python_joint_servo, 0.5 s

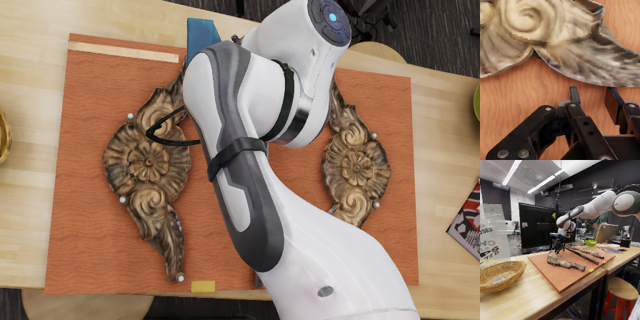R joints 12 20 -11 -98 24 119 83, 660 89 54, 2 29 -96, 100 -8 0, 33. Camera 449 193 732, 12 -24 -96, -5 -97 24
arm.servo_j([0.205, 0.358, -0.191, -1.708, 0.422, 2.071, 1.457])
arm.gripper.move(0.033)

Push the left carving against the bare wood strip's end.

arm.servo_j([0.207, 0.356, -0.184, -1.715, 0.440, 2.078, 1.451])
